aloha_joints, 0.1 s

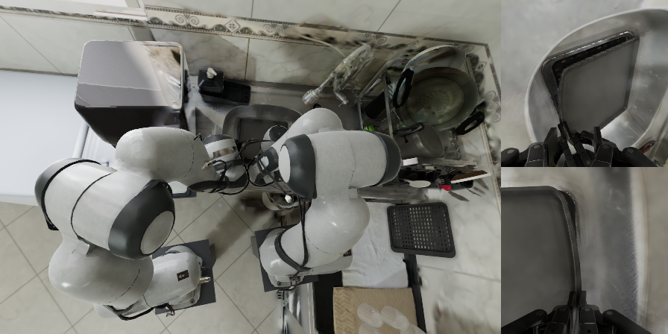R joints -6 20 2 -156 -14 179 110, 391 -215 -34, 4 0 -100, -98 19 -4, 8. L joints 7 19 -43 -139 -129 169 31, 407 -107 64, 28 -57 -78, 84 -25 49, 45. Camera 97 -13 1014, 25 -12 -96, -16 -98 8
[0.120, 0.333, -0.745, -2.424, -2.254, 2.958, 0.536, 0.50, -0.103, 0.356, 0.031, -2.726, -0.238, 3.132, 1.923, 0.09]

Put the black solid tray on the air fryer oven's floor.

[0.120, 0.333, -0.745, -2.424, -2.254, 2.958, 0.536, 0.50, -0.223, 0.258, 0.153, -2.724, -0.192, 2.993, 1.890, 0.00]
